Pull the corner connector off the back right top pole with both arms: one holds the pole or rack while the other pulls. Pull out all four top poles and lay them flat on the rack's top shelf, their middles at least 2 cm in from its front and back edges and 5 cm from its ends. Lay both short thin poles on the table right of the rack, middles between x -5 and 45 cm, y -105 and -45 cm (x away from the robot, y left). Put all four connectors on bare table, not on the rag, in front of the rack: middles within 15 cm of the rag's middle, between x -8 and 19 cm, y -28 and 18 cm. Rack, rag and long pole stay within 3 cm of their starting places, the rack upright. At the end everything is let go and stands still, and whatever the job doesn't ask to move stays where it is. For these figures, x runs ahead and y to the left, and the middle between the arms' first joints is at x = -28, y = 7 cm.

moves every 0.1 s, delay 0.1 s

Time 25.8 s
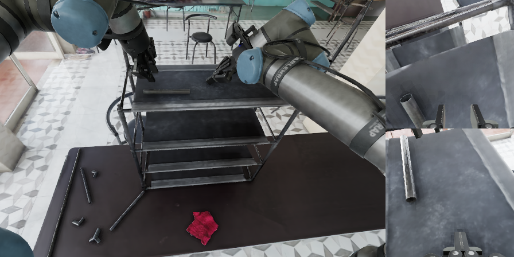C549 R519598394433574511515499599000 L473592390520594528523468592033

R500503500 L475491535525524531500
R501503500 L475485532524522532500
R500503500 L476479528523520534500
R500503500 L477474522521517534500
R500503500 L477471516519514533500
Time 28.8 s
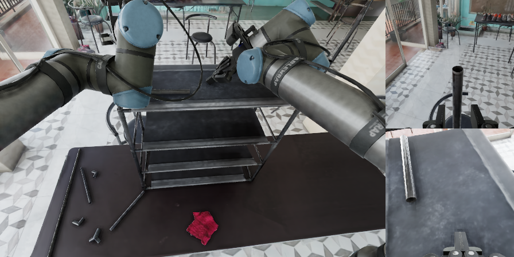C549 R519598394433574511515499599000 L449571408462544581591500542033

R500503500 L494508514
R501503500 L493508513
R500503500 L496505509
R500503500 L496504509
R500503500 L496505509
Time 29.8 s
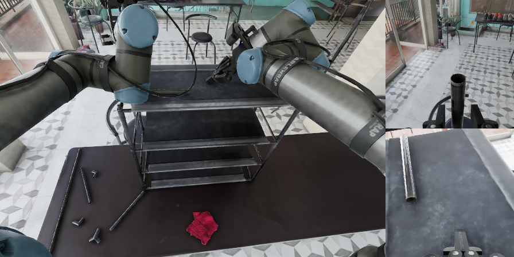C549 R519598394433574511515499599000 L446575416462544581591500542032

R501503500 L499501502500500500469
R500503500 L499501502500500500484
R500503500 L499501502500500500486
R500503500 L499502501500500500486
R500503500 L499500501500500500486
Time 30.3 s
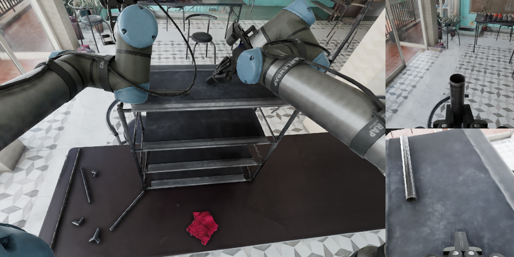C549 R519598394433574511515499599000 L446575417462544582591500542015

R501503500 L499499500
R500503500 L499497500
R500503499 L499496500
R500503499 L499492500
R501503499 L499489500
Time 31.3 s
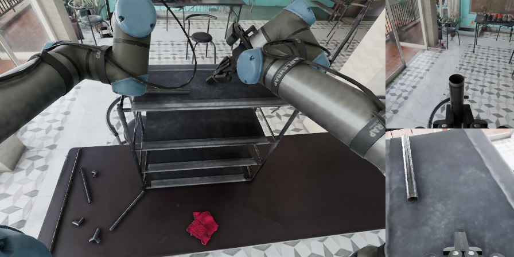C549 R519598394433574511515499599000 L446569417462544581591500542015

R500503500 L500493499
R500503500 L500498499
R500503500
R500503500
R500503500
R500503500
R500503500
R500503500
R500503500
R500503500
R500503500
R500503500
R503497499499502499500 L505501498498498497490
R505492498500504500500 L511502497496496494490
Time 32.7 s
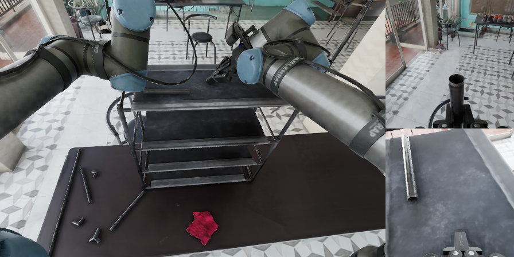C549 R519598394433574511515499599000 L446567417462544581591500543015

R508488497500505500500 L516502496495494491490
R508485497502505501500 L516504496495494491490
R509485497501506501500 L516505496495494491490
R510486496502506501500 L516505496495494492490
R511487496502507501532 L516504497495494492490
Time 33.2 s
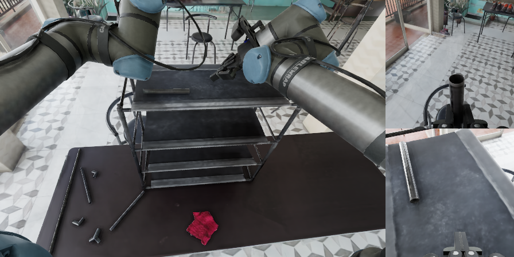C549 R522593392434573516523499597000 L452568414461554574586492550015

R512488495502507501532 L516504496495494492490
R512489494502508501531 L516504496495494491490
R513490494502508501518 L516505496495494491490
R513492493502509501505 L516505497495494491490
R514493493502509502500 L516505497495494491490
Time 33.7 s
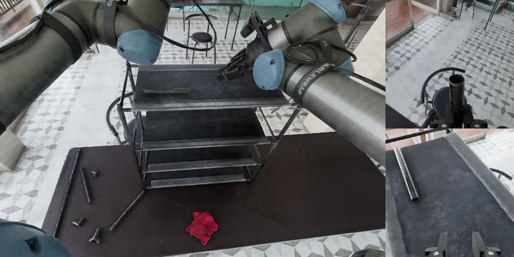C549 R527588390435572526534496594032 L459569412463565566579485559015

R514495492502509502500 L517505496495494491490
R514496492502509501500 L517505496495494491490
R514497492502509501500 L517505496495494491490
R514497492502509501500 L516504496495494491490
R514497492503509502500 L516505496495494491490
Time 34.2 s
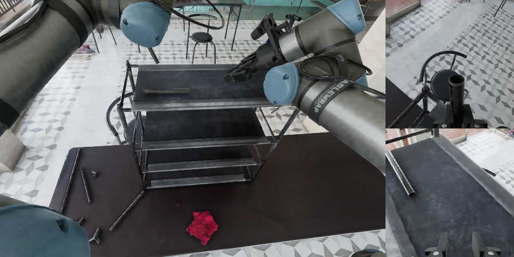C549 R534587387438569537547495588032 L466570410466575558571480568015

R514497492503510502500 L516505496495494491490
R514498492503510502500 L517506496495494491490
R514498492502510501500 L517505496495494491490
R514498492502509501500 L517505496495495491490
R513497491502509501500 L516505497495495491490
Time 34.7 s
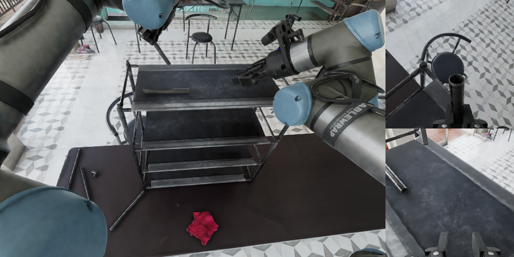C549 R540586383443566549560493580032 L473572408472583549561476576015

R514497491502509502500 L516506496495495491490
R514497491502510502500 L516506497495494491490
R514498492503510502500 L516506496495494491490
R513498492503510502500 L516506496495494492490
R514498492503510502500 L516507496495494492490
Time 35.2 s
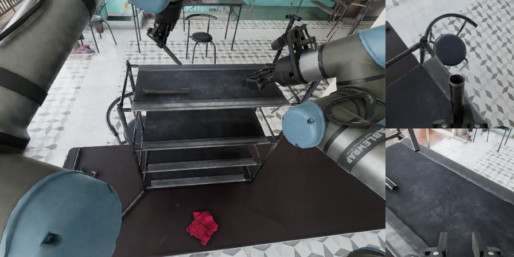C549 R547585380449563559571492570032 L480573406481589540550474582014

R514497492502510502500 L516507496495494492490
R514498492502510501500 L516507496495494491490
R514497492502509501500 L516507496495495491490
R514498491503509501500 L516507497495495491490
R514497491503510502500 L515507497495494492490
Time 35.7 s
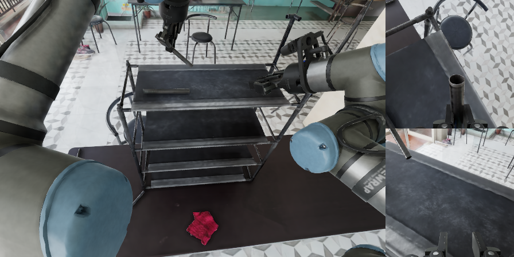C549 R553585376458560568581491558032 L488575403490594532540474588014

R513498491502510502500 L515507497495494492490
R514498492502510502500 L515507496496494492490
R514498492502509502500 L515507496496494491490
R514498492503510502500 L515508496495494492490
R514497492502510502500 L515507496495494491490
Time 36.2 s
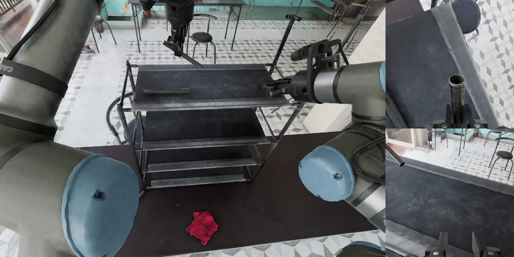C549 R560584373467556576589492544032 L495578401499597525528476593014

R514498492502510501500 L515508497495495492490
R515498491502509501500 L514508497495494491490
R514499491503509501500 L514506497495494492490
R514498491503509502500 L515508497495494491490
R514498492502510502500 L515508496495494492490
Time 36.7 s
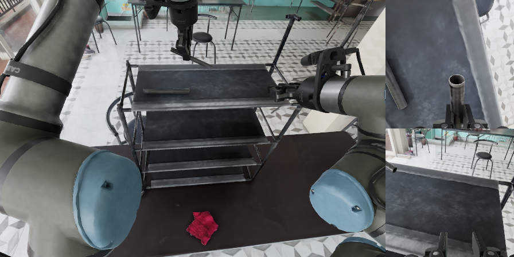C549 R566583369478552582595493530032 L502580399510598518517480597014

R514498492502510502500 L515507496495494491490
R514499492502510501500 L514505496495494492490
R514499491502509501500 L514507496495495491490
R515498491502509501500 L514506496496495492490
R515497492502508502500 L515507496495494491490
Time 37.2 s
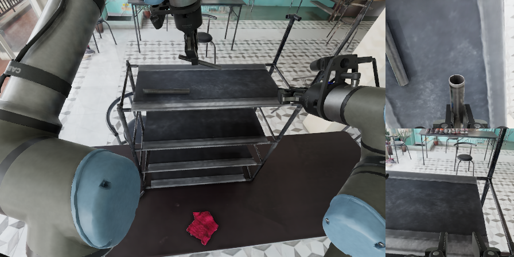C549 R572582365490549586599494515032 L509583397522597512506486599014

R515496493502509502500 L515505496496494492490
R515496494502508502500 L515506496495494491490
R514495494502508501500 L514506496496494492490
R515494495502507501500 L514505497495494492490
R514493496502508501500 L514506496496495492490
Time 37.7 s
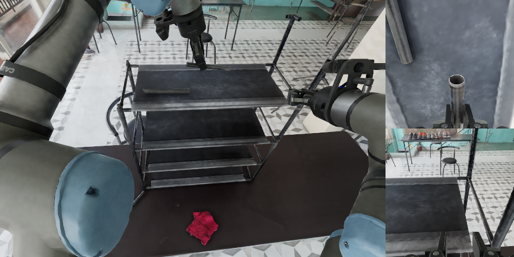C549 R579581362500546589600496502032 L515586396533594508496493600014

R515492497502507501500 L513508497496495492490
R513491498501506501500 L511512497496496493490
R509492498501504501500 L506507499498497496490
R508492499501504501500 L504508499499498498490
R508492499501503501500 L503508499499498498490
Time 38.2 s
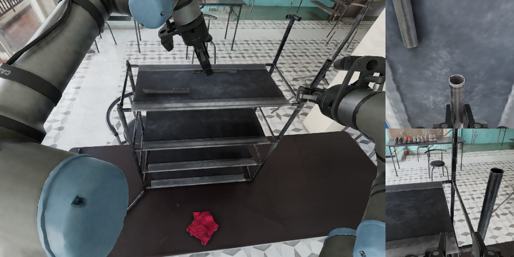C549 R585578361508545589600498492032 L520590394541591506489498599014

R509493500501503500500 L504509499
R509493500501503500500 L503508499
R507493500501503500500 L501508500
R506493500 L501509499
R506493501501502501500 L501507500499500499490
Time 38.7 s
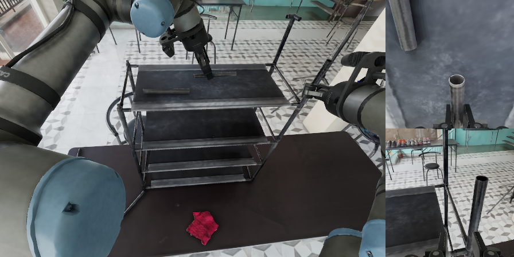C549 R588575361511544589599498488032 L521594394543590506488500599014

R506494501 L501507500
R505494501500502501500 L500506500
R505494500 L499508501
R504495500500502500500 L499505500
R503496500 L499504501
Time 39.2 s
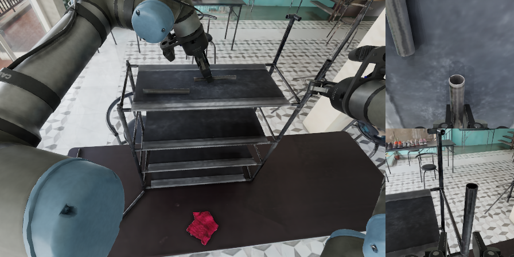C549 R590573361513543589599499486032 L522597394543590505488501599014

R503496500 L499504500
R502496500501501501500 L500503501
R503497500 L500503500
R503497501
R503497500
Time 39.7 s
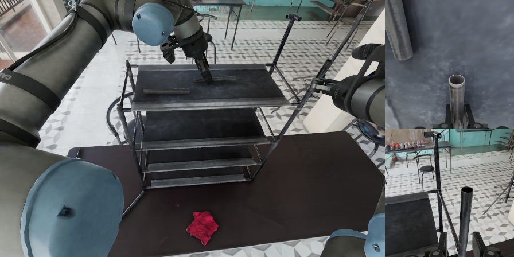C549 R592572361515543589599500484032 L522598394543590505488500599014

R502497500500501500500 L499501500
R502497500
R502497500
R502497500 L500500501
R502496500500501500500
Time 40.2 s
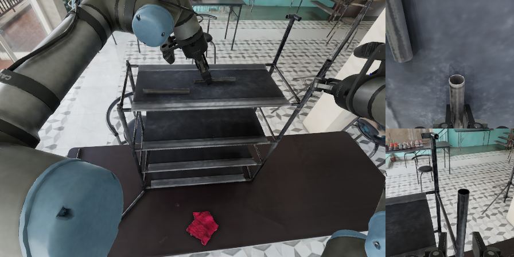C549 R592571362516543589599500483032 L522598394543590505488501599014

R502497500 L500501500
R502497501 L500503500
R502497501501501500500 L500503500
R502497500
R501498500
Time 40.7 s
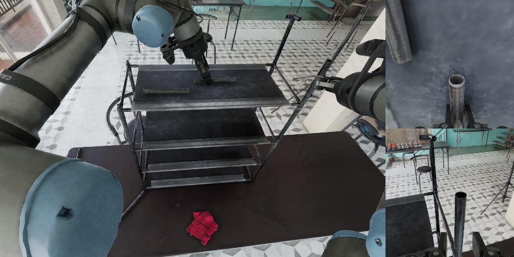C549 R593570362517542589598500482032 L522599394543590505488501599014

hold
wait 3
R501502504 L500501500
R502505509 L500502500
R503507513
R503508513
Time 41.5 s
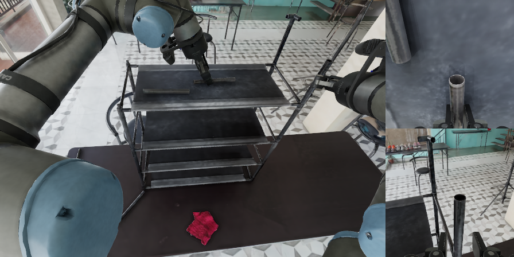C549 R594571364517542589598500481032 L522599394544590505488500599014

R503507513
R503507513
R503507513
R503507513
R502507513
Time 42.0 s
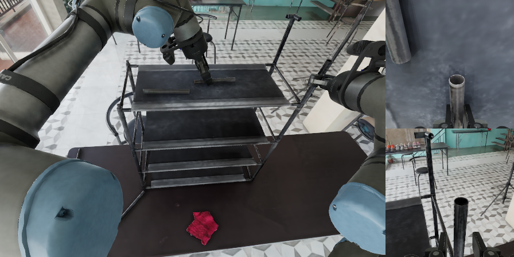C549 R595574370517542589598500481032 L522599394544590505488500599014

R502506513
R502504509
R502502506
R501500503
R500500503500500501468
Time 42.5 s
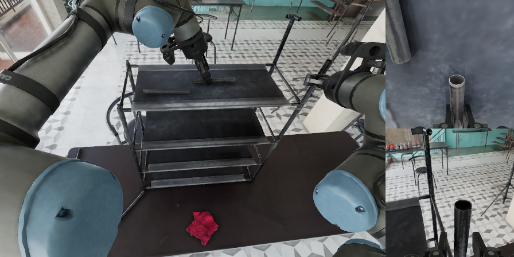C549 R596576374517542589598500481032 L522599394544590505488500599014

R500499502500500501468
R500499501500500500469
R501499501500500500485
R501499501500500500486
R501500501500500500486
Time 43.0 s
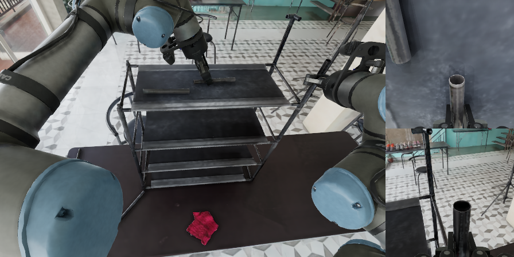C549 R596576374517542589598500481014 L522599394544590505488500599014

R500498500
R500497500
R500496500
R500494500
R500492500
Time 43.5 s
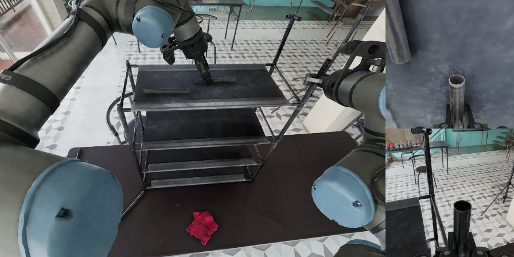C549 R596576374517543589598499482014 L522599394544590505488500599014

R500490500
R500493500
R500494500
R500495500
R500495500
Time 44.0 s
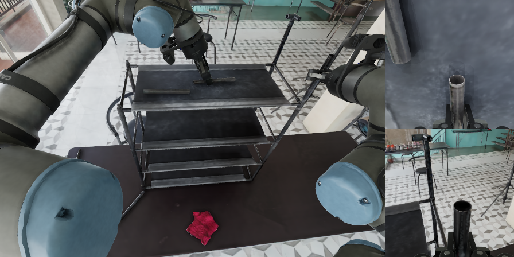C549 R596573375517542589598500481014 L522599394544590505488500599014

R500495500
R500496500
R500496500
R500498500
R500497500
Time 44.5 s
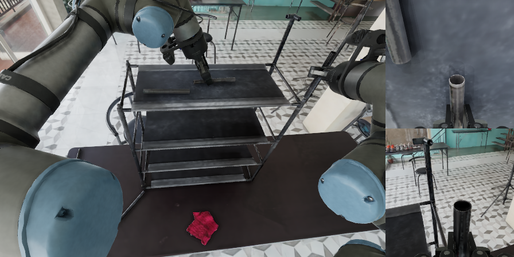C549 R596571375517542589598500481014 L522599394544590505488500599014

R500498500
R500497500
R500498500
R500497500
R500497500
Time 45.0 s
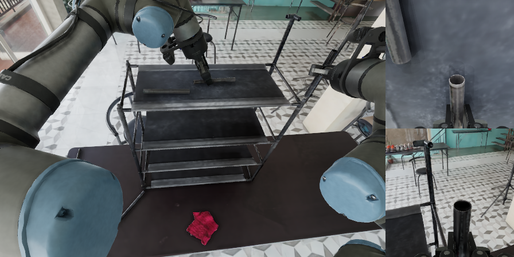C549 R596570375517542589598500481014 L522599394544590505488500599014

R500497500
R500497500
R500497500
R500497500
R500498499
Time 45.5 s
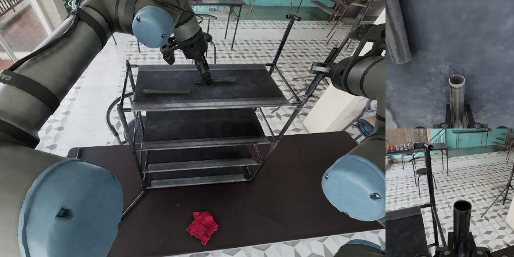C549 R596568375517542589598500481014 L522599394544590505488500599014

hold
hold
hold
hold
R495502502495504505490
R491504504490509511490
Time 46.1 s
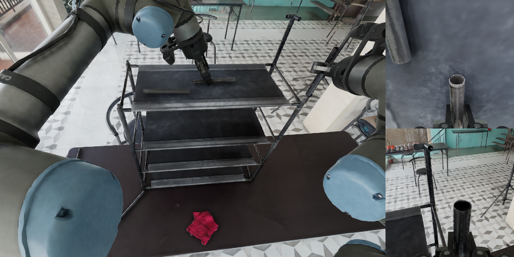C549 R596568374517543589598500481014 L522599394544590505488500599014

R487505506487512515490
R487506506487512514490
R486507506487511514490
R487507505486511514490
R487507505486511515490
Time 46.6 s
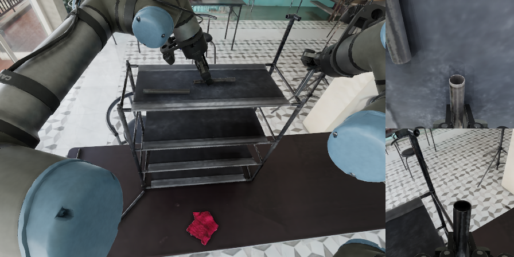C549 R590570377520563575592515463014 L522599394544590505488500599014

R487507505486512514490
R487508506487512514490
R487508505486512514490
R488508505486511515490
R487508505486512515490
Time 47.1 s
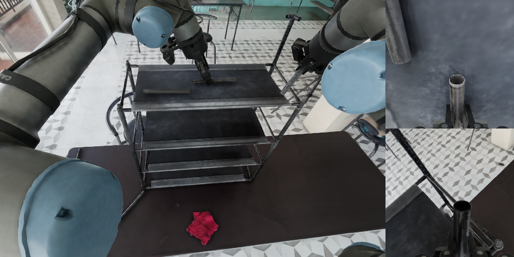C549 R584573379516581556579524443014 L522599394544590505488500599014

R487509505487512514490
R487509505487512514490
R487509505486511514490
R487509505486511514490
R487509505487511514490
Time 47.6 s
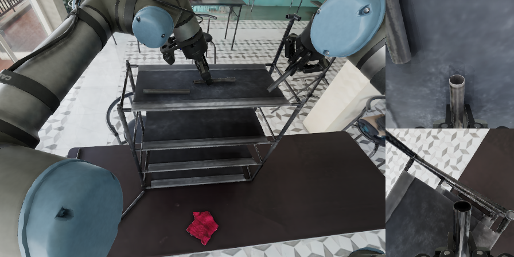C549 R578577381504593536561526425014 L522599394544590505488500599014

R488510505487512514490
R488510505487511513490
R487510505487511513490
R487510505487511513490
R488510505487511514490
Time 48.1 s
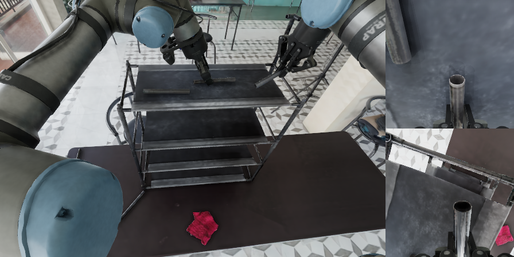C549 R572581384488598517542521412014 L522599394544590505488500599014

R488510505487511513490
R488510505488510513490
R488511505489510512490
R489512505489509512490
R491513504490509510490
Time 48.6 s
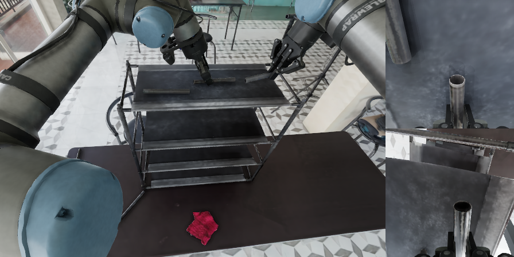C549 R567585386470595502524510403014 L522599394544590505488500599014

R492514504491507509490
R494515503494506506490
R495517503495504505490
R497517501497503503490
R499517501498502502490
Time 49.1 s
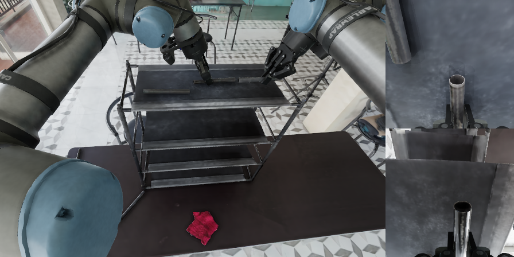C549 R563591387459591495514501401014 L522599394544590505488500599014

R500517500
R501516500
R501510500
R500506500
R500503500
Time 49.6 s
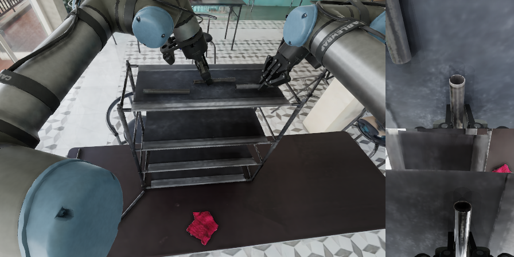C549 R563598387458591495512500401014 L522599394544590505488500599014

R500503500500500501518
R500501500500500501518
R501499500500500500518
R501499500500500500508
R501494500
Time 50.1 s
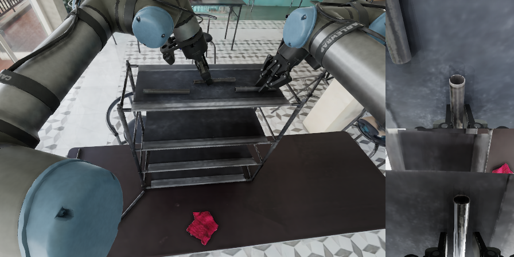C549 R563598387458591495512500401032 L522599394544590505488500599014

R500488500
R500483500
R500484500
R500484500
R500484500
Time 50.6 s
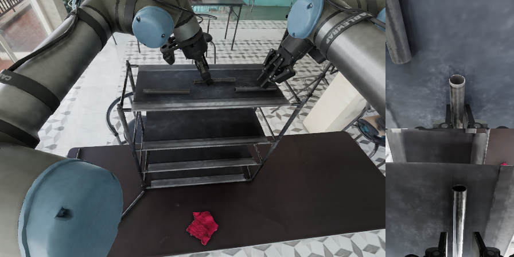C549 R563592387458591495512500401032 L522599394544590505488500599014

R500484500
R500485500
R500490501
R500496501
hold
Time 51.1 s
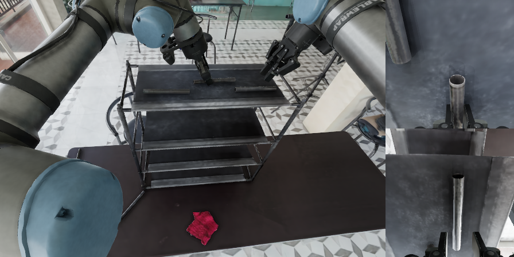C549 R563586387458591495512500401032 L522599394544590505488500599014

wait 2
R500501501500499500500
R501502504503497500500
R503502509507494500500
R505503514512491500500
R506503518515489499500
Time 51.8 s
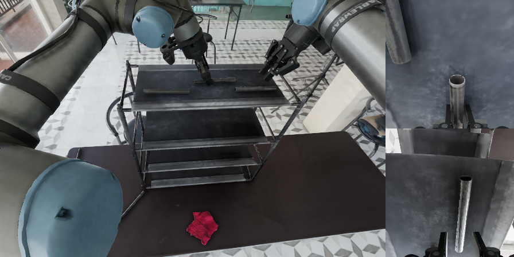C549 R564587389458591498517505402032 L522599394544590505488500599014

R508503521518486499500
R509502524521484498500
R511502526524482497500
R512501528526481495500
R514499529528479493500
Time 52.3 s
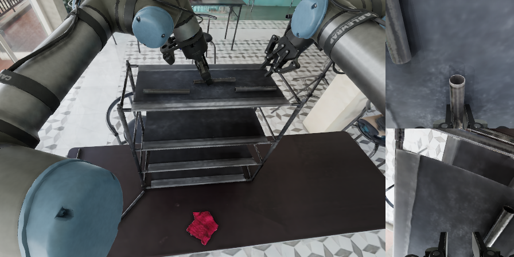C549 R567588400459590516540533415032 L522599394544590505488500599014

R514496529529479491500
R515495528530478490500
R516493527531479488500
R518491525531479487500
R518488523531480485500
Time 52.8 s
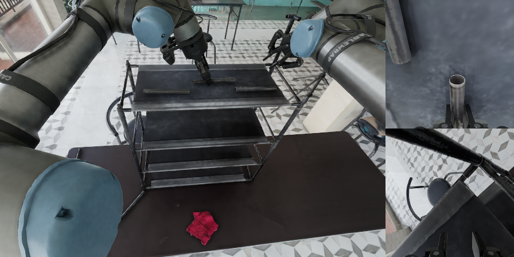C549 R574587413462582543570556455032 L522599394544590505488500599014

R519486520530481483500
R519485517530483482500
R519484513529485481500
R519484510527486481500
R518483507525488481500
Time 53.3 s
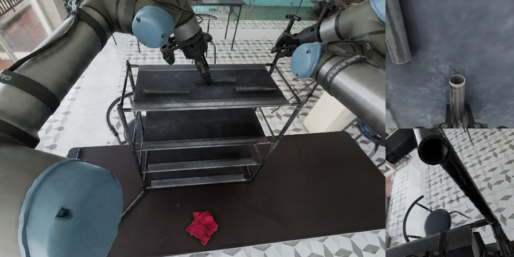C549 R582581421467565568590543502032 L522599394544590505488500599014

R517484505523489482500
R516484502521491483500
R514486500518493484500
R512487499515495486500
R510490499512496489500
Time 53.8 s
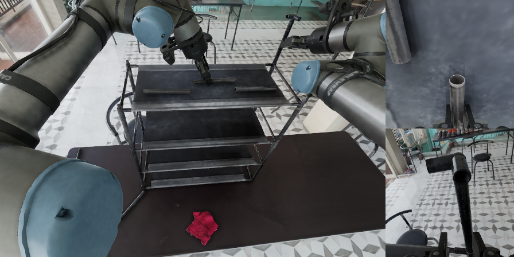C549 R589574423471549582596513526032 L522599394544590505488500599014

R508492499509497492500
R505495499506499495500
R502497499503500498500
R501498499
hold
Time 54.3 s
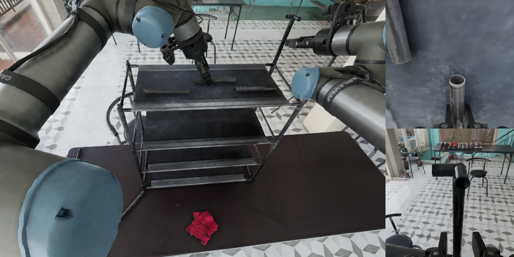C549 R592572423473542587596500529032 L522599394544590505488500599014

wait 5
R498502505
R496504510
R495506515
R496506515
R496506515
R496506514
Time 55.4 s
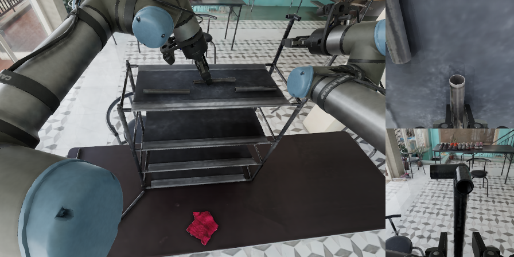C549 R590574427473542587596500529032 L522599394544590505488500599014

R497504510
R497504509
R497504510
R497504510
R498503507
